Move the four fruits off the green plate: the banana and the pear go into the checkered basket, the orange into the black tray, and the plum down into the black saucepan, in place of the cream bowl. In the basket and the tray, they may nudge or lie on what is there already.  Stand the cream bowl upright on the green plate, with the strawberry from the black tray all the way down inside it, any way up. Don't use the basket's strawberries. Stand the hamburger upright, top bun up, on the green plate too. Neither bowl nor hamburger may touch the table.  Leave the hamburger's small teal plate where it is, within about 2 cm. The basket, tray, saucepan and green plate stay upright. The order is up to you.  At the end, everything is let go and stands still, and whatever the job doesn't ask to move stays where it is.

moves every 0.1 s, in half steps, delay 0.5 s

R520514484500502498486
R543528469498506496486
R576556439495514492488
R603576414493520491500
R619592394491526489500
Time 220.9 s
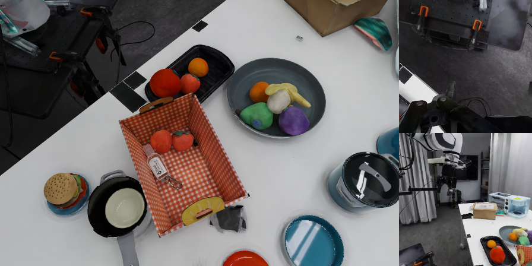C561 R448552435470595507501493600088e352467431

R626600387489532489500
R630600387487536487500
R632598387484540486500
R634596388484542484500
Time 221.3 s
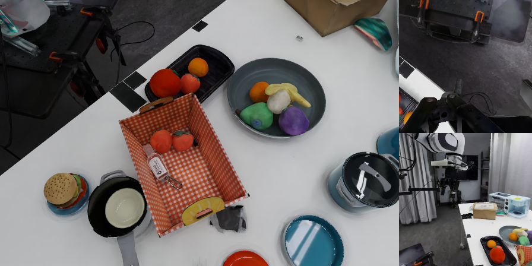C561 R454556431473596508504493600074e356467430

R633594389484544482500
R632594387484546482500
R632596387482546482500
R634598384482546482500
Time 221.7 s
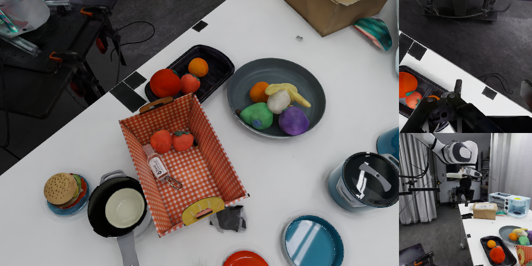C561 R471571415482598507519497598074e370467427

R634600386482546480500
R636602384484544482500
R634602384484542482500
R636602382486538483500
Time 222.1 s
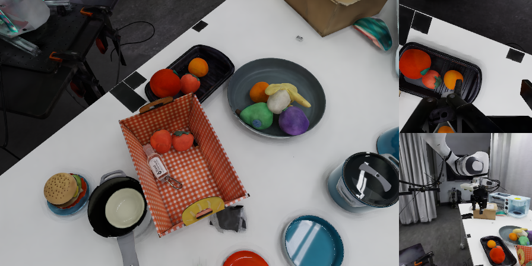C561 R489585399494600502539500592074e387470422

R638602382486536483500
R627594391489530487500
R616588401489526489500
R590570424491520493500
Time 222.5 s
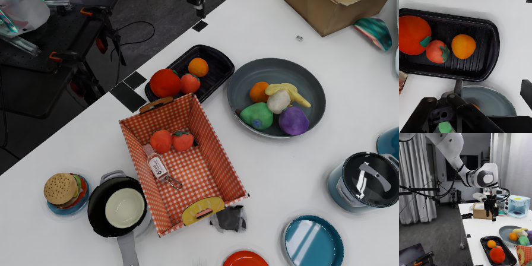C561 R507599383505600495559501581074e404478416

R570554440493514495500
R546530463496510496500
R530514477496506498500
R516504484
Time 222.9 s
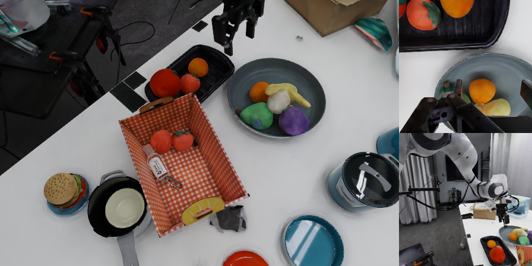C561 R524613368511599488572500570074e419490411

R509500489
R505500491
R503502492
R501502492
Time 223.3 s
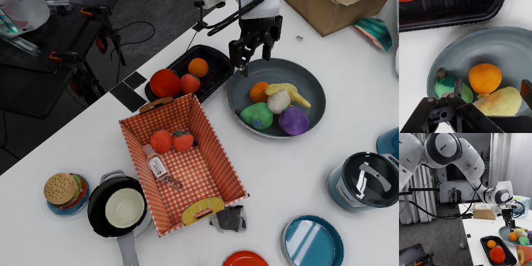C561 R533621361513598485576500565074e427501408

R499504494
hold
hold
R496498502
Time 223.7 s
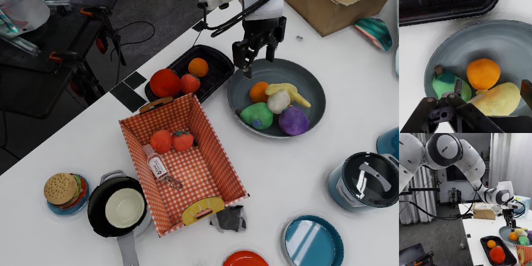C561 R535621360514598485576499565074e428502408

R496498502
R496498502
R498498502
R498498502
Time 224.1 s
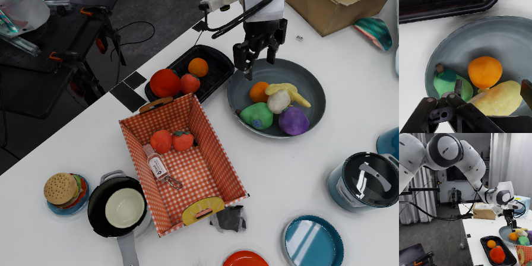C561 R535621359513598484577500564074e429503408

hold
hold
hold
hold
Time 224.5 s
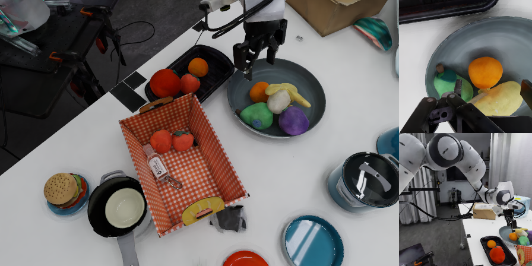C561 R535622359513598484577501564074e429503408

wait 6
R511524491502500502500
R524550479504500504500
R529576475
R533598472
R526600479
R521594488506498497500
R521564492505498493500
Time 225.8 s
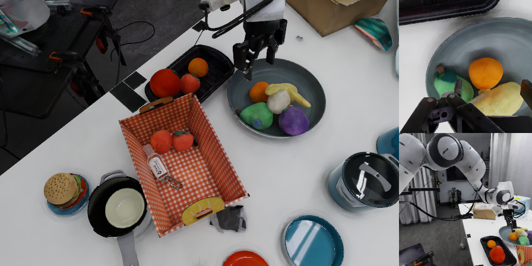C561 R535622359512598484577501564074e429504407

R524536495505498491500
R524516497505498491500
R522508500505498491500
R520508500505498491500
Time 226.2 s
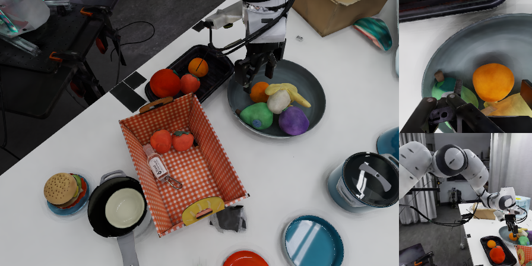C561 R535633356508598484577504563074e433511406

R516512500505498493500
R514512500505496493460
R510512499504496496460
R508508499502496498460
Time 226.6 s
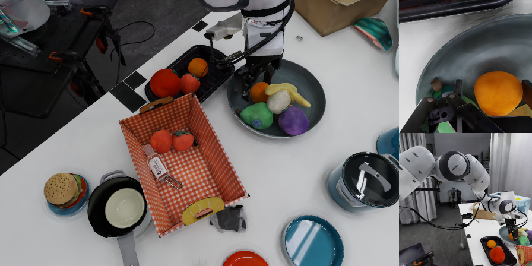C561 R536638355508598484577504563074e435515405

R504504502500498500460
R502500502500498500460
R500500502500500500460
R500500502500500500460
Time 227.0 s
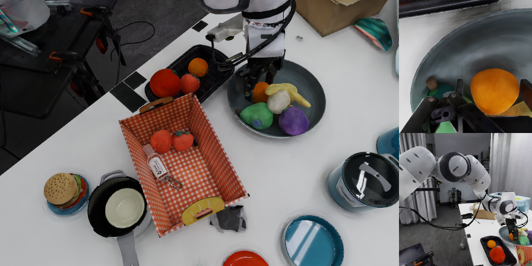C561 R537639355510598485577501563067e435516404

R498500502500500500460
hold
R489476509
R478450517
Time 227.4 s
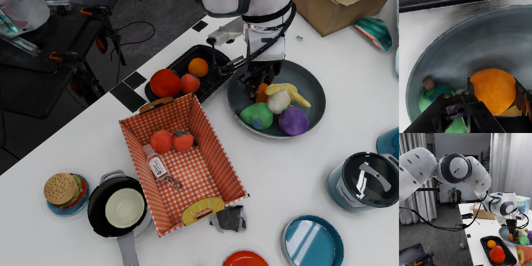C561 R538639355512598486577500564048e435517403

R454414535504486504490
R428382554507474507490
R388378581511456511490
R352384603516446516490
R333416611518442518490
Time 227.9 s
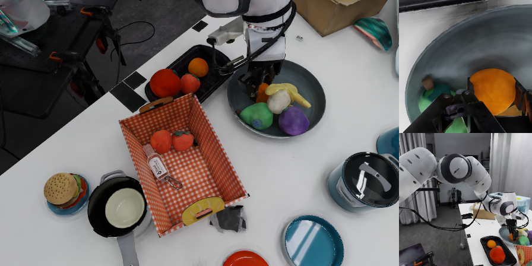C561 R538639355512598486576500564048e435516403

R327444612516444518490
R353494591514452517490
R381534570510462515490
R418566541507476511490
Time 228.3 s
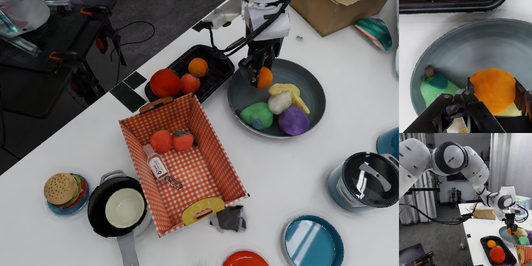C561 R535627361513599490566499575048e430506404

R448584520505486506490
R465578508502494502490
R470570505
R476544505
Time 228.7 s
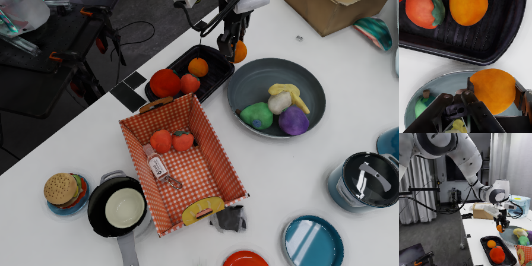C561 R519621375508600501544496590048e420493405

R480520504
R484502502
R486494502
R486492502
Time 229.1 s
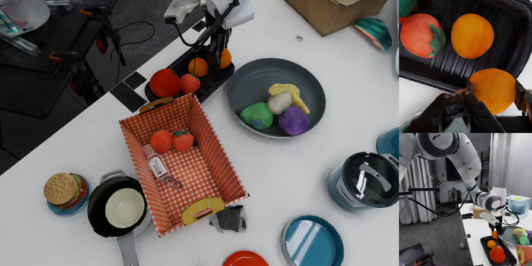C561 R512632379504600504536495593048e420494404

R486492502
R486492502
R486492502
R488490501
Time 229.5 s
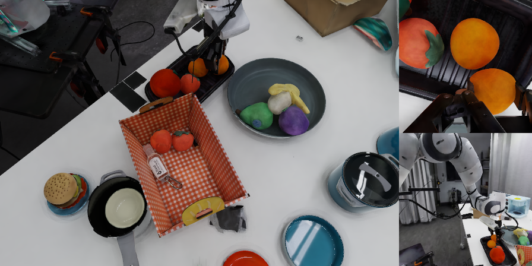C561 R511637379504600504536495593048e422496403

R492492501
R496494500
hold
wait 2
R502504500
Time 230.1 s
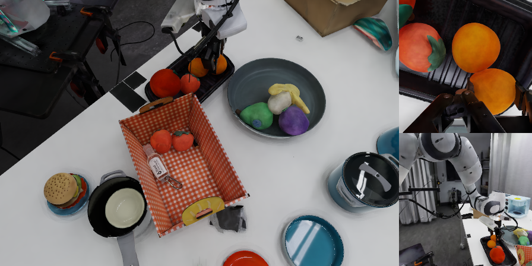C561 R509636379505600504536495593048e421495403

R502504500
R502504500
R502504500
R504504500
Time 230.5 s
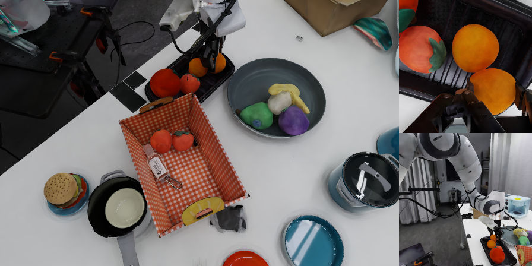C561 R508636379504600504536495593048e421494404

R504504498
R504504498
R502504498
R502504498
R504502498
R504502498
R504502498
R504502498
R504500498500500500518
R504498498500500500518
R504498498500500500518
R504496500500500500512
R498472500498498500500
R492448503
R517430488494476501500
R542416475490458501500
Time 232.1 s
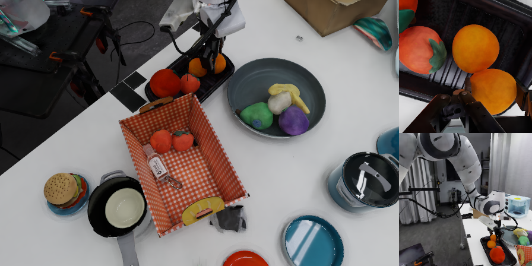C561 R509636379505600504536495593057e421495404

R562422463486440502500
R577436453484430502500
R579456451482424502515
R581474449480420502515
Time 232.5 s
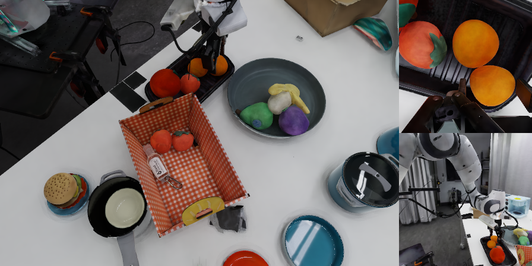C561 R510634379506600503535495593065e420494404

R583488449480420502513
R583492451480420502500
R587494448480420502500
R591492448480418502500
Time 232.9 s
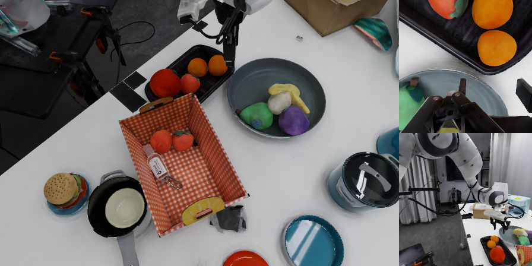C561 R520622374508600498508501600066e420494404

R598504443480420502500
R606514440480424502500
R587532450484440504500
R566548462488454503500
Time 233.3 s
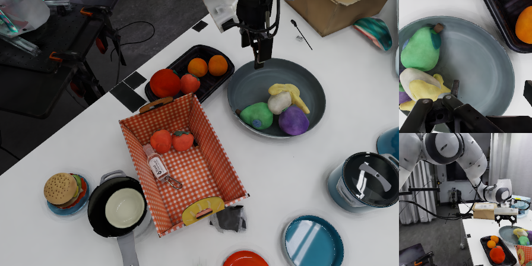C561 R532618366512599492468512594080e423499401

R540540477492472503500
R523526487496484504500
R513508494496492504500
R508496499498496504500
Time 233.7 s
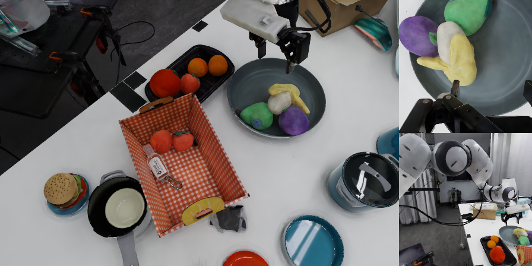C561 R545618359518598488435521573080e428508397

R502494502
R500496502
hold
hold
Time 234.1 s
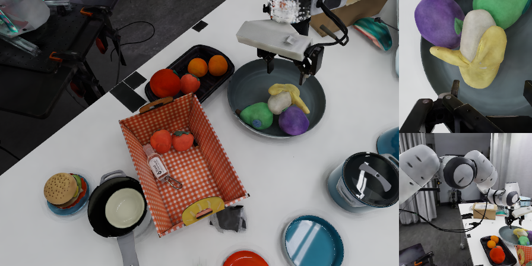C561 R551624355519597488425523562080e432518394

hold
hold
hold
hold
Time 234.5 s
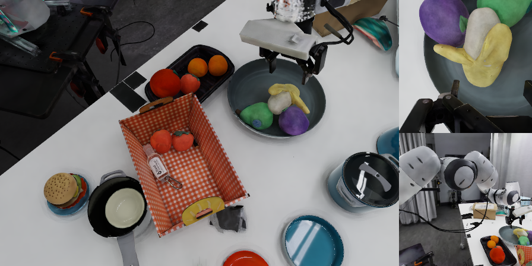C561 R552623355518598488424522562080e433519394

hold
hold
R509520493500508496500
R519542486501516494500
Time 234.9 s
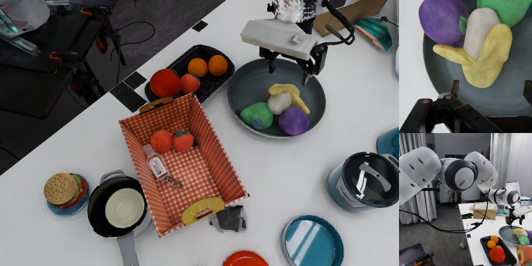C561 R552623355518598487424522561080e433520394

R522564483503516494500
R526578481501516492500
R524574483501512492500
R521564488499510492500
R517538490497508494500
R515518494497508494500
R513504494497506494500
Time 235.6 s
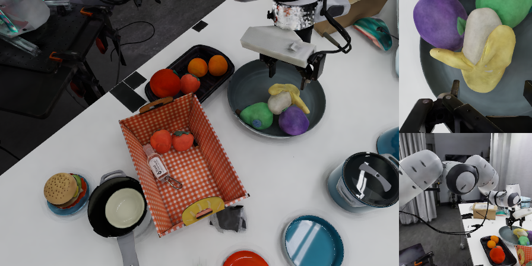C561 R552628354517598488426521564080e434523394

R514498496497506494500
R511498495497506494500
R510500497497506494500
R508502497498506496460
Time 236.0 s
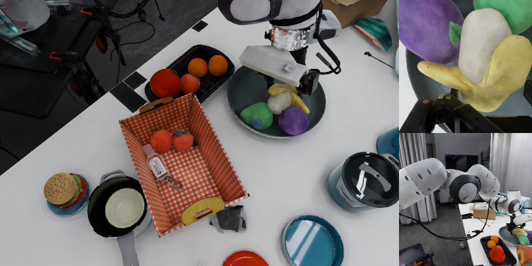C561 R553638353518598489427521565080e436531393

R504504500500504498460
R502504502500502498460
R502504500502502498460
R498504502502502500460
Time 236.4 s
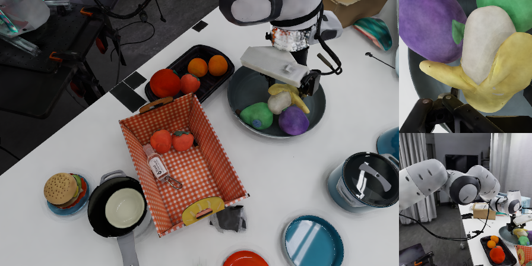C561 R554638352519598488428522566080e436532393

R496506504502500502460
R496506504502500502460
R496506504502500502460
R496506504
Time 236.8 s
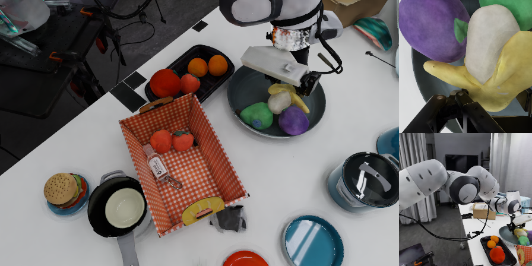C561 R555638352520597486429524566055e437532394

R496506504
R496506504
R496506504
R496504502
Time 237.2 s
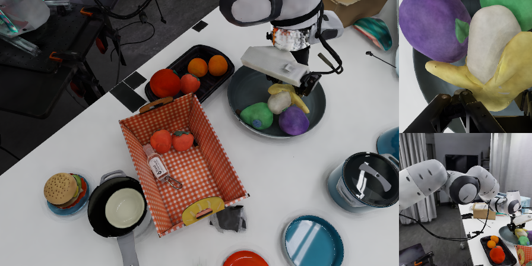C561 R555637352520597486430524567051e437532394

R492476505
R487448508
R487394508
R485342506
R470300497502500504490
R453280489503504508490
R415296463505506509490
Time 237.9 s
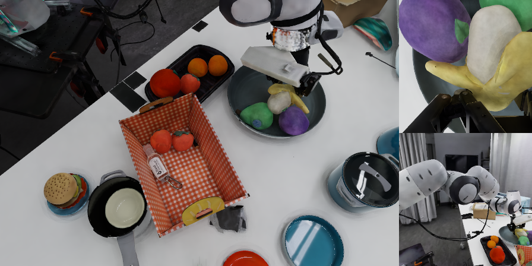C561 R556637352520597487430524567051e436531394

R386322438507506511490
R357368411509508513490
R339404395509510513490
R330438386509510513490
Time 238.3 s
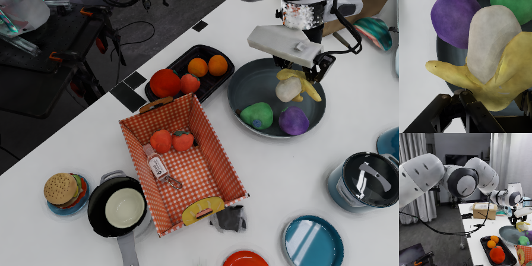C561 R557620351521597486432525569051e434524394

R329458388509510513490
R331478390509510513490
R333490390509512513490
R339514391508512513490
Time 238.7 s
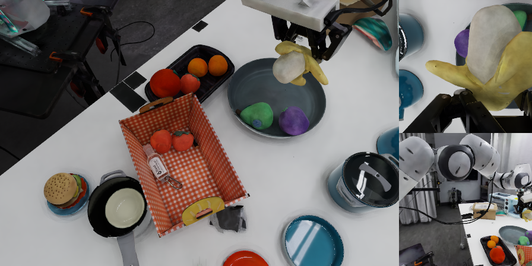C561 R546596340517598488436520574051e427510393

R347534392507510511490
R369576412507508509490
R393610427507508509490
R433644457505504506490
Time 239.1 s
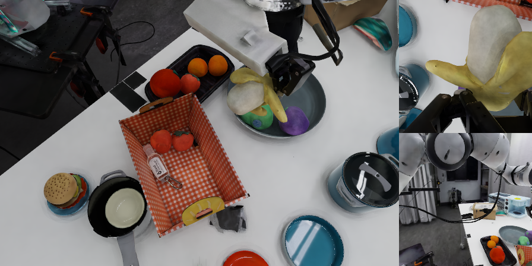C561 R525592319510599492442513580051e418503386

R467666475
R491654491
R500630496
R496590498
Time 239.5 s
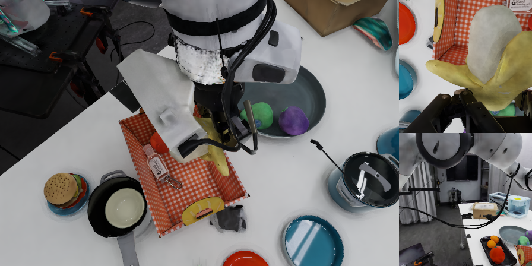C561 R503600302504600495448506585051e412503380

R494558497496496498490
R495520494494496499490
R495498492494496499490
R495494492494496499490
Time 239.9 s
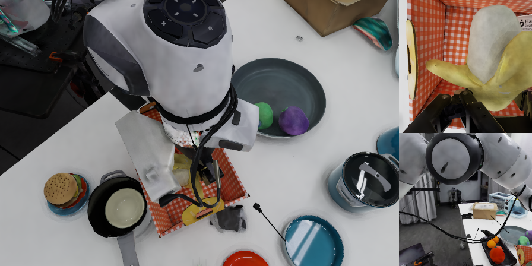C561 R497625299501600499451502587051e414512374

R495494492494496499490
R493494493494496499490
R493494493494496499490
R493494493496496500490
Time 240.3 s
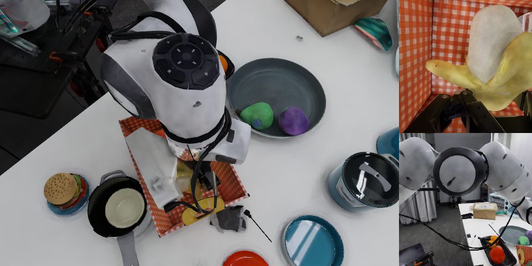C561 R496637300501600499451502587051e416518372

R491494495
R491494495
R491492495496496500517
R491492495496496500517
R492492497498498500517
